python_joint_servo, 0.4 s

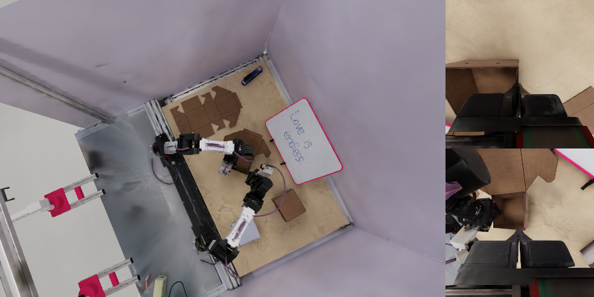R joints 28 103 81 -27 -22 1, 368 -34 144, 34 62 -71, 63 -71 -31, 0. L joints -29 121 92 -70 23 111, 310 87 40, -32 -28 -90, -66 75 0, 4. Camera 236 43 1490, 4 8 -100, 89 -45 0
right.servo_j([0.488, 1.798, 1.409, -0.472, -0.393, 0.022])
right.gripper.move(0.000)
left.servo_j([-0.513, 2.115, 1.613, -1.216, 0.409, 1.938])
left.gripper.move(0.004)

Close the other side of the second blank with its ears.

right.servo_j([0.488, 1.799, 1.409, -0.472, -0.388, 0.022])
left.gripper.move(0.012)
